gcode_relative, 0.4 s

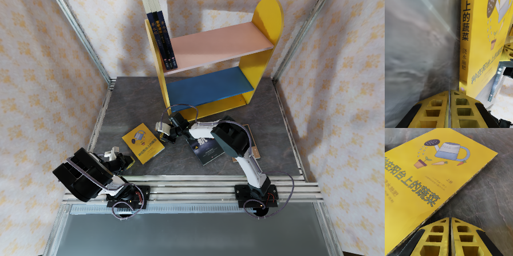R 298 171 12, 5 78 -62, 100 -6 1, 0. L 158 313 11, 45 -56 -70, 44 -54 72, 0. Camera -112 1 854, 48 0 -87, -1 -100 0

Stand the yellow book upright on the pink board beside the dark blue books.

T1 G91 G1 X0.1 Y5.9 Z1.2 A1.3 B-0.6 C0.3 S0.0
T2 G91 G1 X2.8 Y-3.9 Z-2.2 A-0.1 B0.2 C0.2 S0.0
